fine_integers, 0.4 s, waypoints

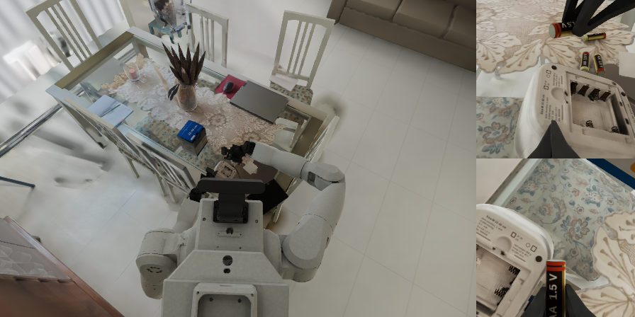R 601 41 113, 13 58 -81, 98 4 19, 14. L 516 113 79, 84 -43 -34, -46 -89 0, 0. Camera -101 -11 1387, 48 0 -88, 3 -100 2
60142,4141,11327,-18259,-20275,-7846,1383,51615,11292,7922,23084,-5596,16138,0

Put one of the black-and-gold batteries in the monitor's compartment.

56319,2896,10017,-11961,-23104,-7443,750,51415,11356,7038,23464,-5546,15803,0
